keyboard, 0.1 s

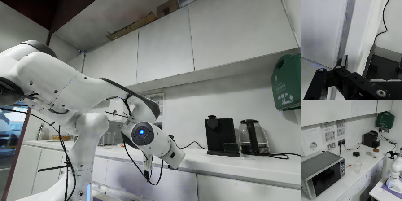R 128 98 650, 45 29 84, -4 -94 34, 88. Camera 530, 0 -26 96, 100 -2 0

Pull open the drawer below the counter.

> a1 f14 i1 e1 j1
